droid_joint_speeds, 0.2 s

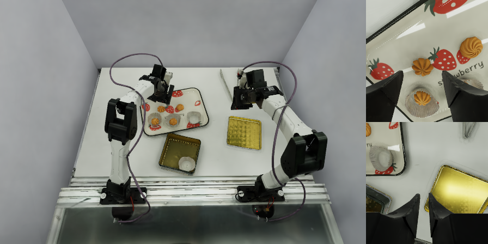R joints 10 89 75 -41 -9 8, 365 -204 168, 52 26 -82, 16 -97 -21, 14. L joints -18 126 103 -41 -1 0, 477 151 64, 42 -13 -90, -30 -95 0, 62. Camera -169 45 952, 50 -1 -86, -1 -100 0

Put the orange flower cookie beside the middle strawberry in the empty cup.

[0.00, 0.00, 0.00, 0.00, 0.00, 0.00, 0.82, 0.00, 0.05, -0.07, 0.11, 0.00, 0.00, 0.25]
